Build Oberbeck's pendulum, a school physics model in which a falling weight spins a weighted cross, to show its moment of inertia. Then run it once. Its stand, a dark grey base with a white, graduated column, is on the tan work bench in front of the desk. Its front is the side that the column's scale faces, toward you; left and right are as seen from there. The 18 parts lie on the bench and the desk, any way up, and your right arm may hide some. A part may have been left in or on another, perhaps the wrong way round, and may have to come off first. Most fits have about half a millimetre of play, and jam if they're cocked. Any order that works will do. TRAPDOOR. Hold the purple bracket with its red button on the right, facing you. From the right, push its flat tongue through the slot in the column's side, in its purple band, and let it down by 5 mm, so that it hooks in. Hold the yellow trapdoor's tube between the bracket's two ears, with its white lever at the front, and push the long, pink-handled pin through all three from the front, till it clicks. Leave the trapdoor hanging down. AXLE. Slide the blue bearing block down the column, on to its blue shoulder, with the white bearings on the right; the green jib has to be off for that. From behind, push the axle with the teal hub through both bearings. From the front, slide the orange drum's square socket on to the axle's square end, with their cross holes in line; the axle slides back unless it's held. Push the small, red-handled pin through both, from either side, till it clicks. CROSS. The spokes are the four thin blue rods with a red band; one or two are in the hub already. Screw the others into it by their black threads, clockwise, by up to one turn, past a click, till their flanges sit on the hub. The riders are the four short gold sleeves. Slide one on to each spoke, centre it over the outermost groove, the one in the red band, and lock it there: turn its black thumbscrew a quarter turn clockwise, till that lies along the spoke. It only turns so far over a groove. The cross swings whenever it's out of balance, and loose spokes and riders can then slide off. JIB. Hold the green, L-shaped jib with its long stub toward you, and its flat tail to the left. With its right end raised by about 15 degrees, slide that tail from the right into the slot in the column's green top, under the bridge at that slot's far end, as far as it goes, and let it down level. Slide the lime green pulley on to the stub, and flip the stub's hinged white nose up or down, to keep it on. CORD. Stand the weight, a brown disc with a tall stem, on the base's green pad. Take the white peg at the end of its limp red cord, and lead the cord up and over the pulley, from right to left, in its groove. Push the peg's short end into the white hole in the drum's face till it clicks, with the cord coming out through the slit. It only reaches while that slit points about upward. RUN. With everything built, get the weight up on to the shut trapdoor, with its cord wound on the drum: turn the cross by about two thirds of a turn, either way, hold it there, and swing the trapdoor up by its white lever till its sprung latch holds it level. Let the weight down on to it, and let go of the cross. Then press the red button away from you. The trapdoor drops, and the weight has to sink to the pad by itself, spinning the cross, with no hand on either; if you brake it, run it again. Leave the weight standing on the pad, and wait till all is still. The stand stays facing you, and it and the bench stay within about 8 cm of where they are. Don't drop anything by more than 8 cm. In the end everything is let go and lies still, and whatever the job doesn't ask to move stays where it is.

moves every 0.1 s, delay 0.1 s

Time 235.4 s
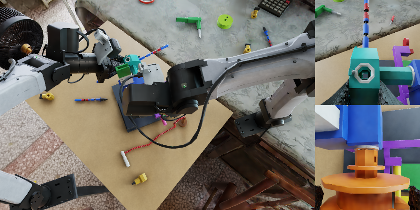C569 R487635305462583542590523536089 L473632334580551532538498407026

hold
R505499498
R508496497
R510491498502500499500
R512487497
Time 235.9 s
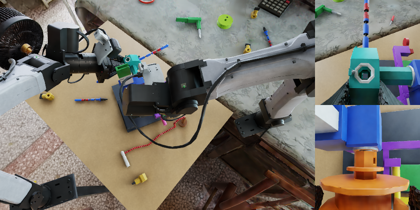C569 R487635305463582543591522536089 L473632334580551532538498407026

R513481494502501501500
R513475491
R513475490501501501500
R513478490500501500500
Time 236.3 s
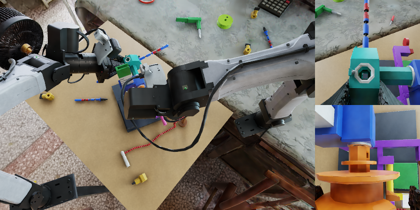C569 R490633304465582545591518537089 L473632334580551532538498407026

R513477492499500499500
R513477494497500498500
R514474497498498496495
R516473499498496493495
